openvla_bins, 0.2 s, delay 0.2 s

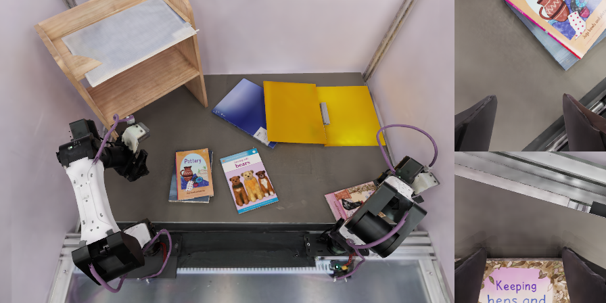R 570 160 955, 61 24 75, 26 84 -48, 69. L -271 40 842, 48 -3 88, 72 59 -37, 59. Camera 954, -4 -48 -87

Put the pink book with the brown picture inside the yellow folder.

108 134 126 128 131 142 201 128 128 128 128 128 128 172
